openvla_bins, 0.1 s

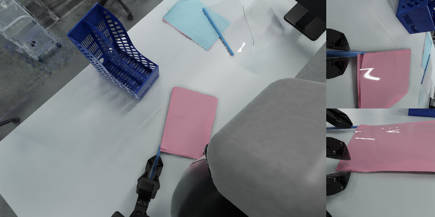R 198 204 816, -69 2 72, 70 28 66, 23. L -27 222 807, 25 -64 72, 95 29 -7, 12. Camera 860, 0 -22 -98

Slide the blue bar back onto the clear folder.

135 126 121 127 127 126 82 127 128 130 128 128 128 0
